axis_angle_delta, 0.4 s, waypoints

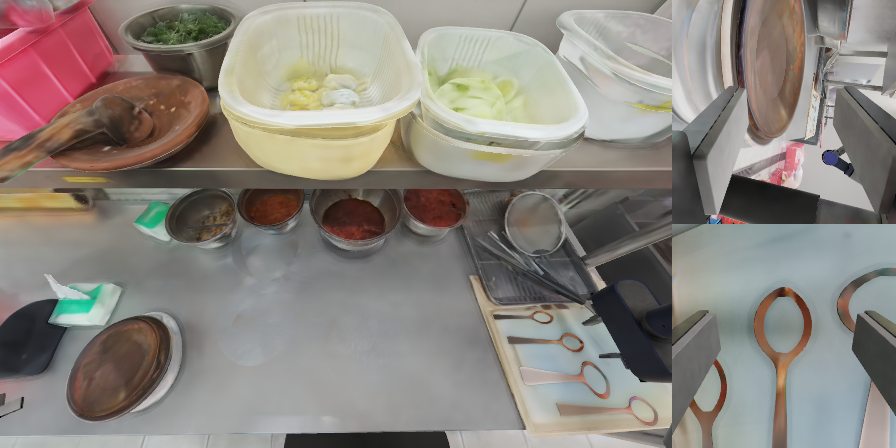R 370 -468 84, 0 -31 -95, -100 1 0, 58. L 265 684 146, 45 -84 -30, 15 -26 95, 38. Camera 299 115 665, 54 -1 -84, -1 -100 1

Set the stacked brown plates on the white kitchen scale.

done
